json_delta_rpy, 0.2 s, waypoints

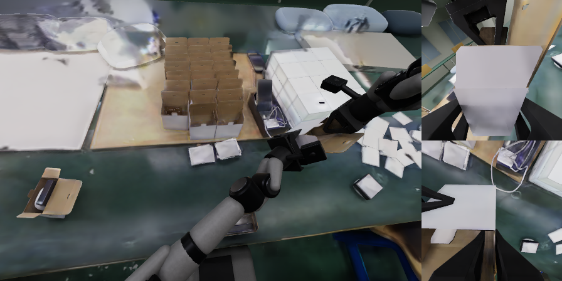R 487 -264 296, 13 9 -99, 49 -87 -2, 15. L 472 -196 260, 53 -85 -8, -77 -44 -46, 51. Camera 246 141 694, 48 -14 -87, -11 -99 10

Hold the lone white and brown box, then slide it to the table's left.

{"right": {"position": {"x": -4.9, "y": -21.4, "z": 48.0}, "rotation": {"roll": -2.1, "pitch": -0.7, "yaw": 2.8}, "grip": 0.62}, "left": {"position": {"x": 0.1, "y": 0.1, "z": 0.1}, "grip": 0.54}}
